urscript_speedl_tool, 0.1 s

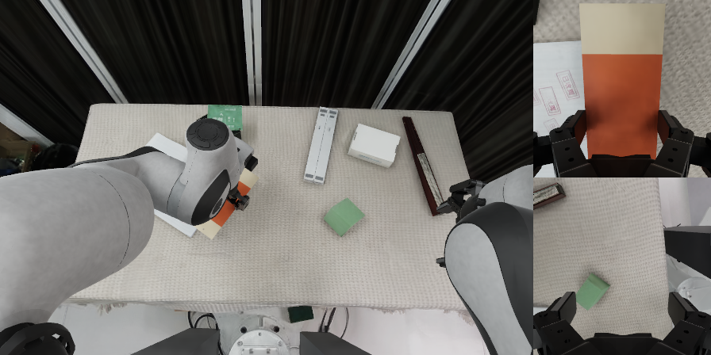R 315 531 98, 0 100 0, -21 0 -98, 85. L -92 775 240, -1 100 -3, 82 -1 -57, 65. Camera 854, 1 93 36, 100 -2 0

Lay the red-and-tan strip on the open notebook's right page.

speedl(in_tool([0.000, 0.000, 0.000, 0.02, 0.00, 0.00]), a=5) # right
rq_move(0) # right
speedl(in_tool([-0.141, -0.178, 0.003, -0.03, 0.05, -0.14]), a=5) # left
rq_move(105) # left
